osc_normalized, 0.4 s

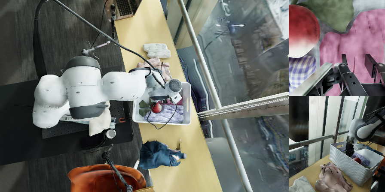R 612 17 62, -2 7 -100, 21 98 7, 36. Camera 439 -178 1075, 3 20 -98, 99 -14 0

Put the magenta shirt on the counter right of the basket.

[0.000, 0.000, -0.004, 0.000, 0.000, -0.007, 1.00]
